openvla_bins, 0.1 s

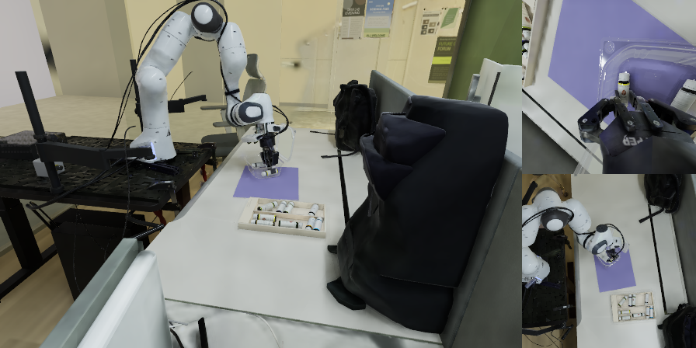R 48 -14 1371, 14 98 14, -45 -6 89, 22. Camera 570, 0 -91 -41

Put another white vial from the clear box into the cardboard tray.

128 117 124 130 132 130 0
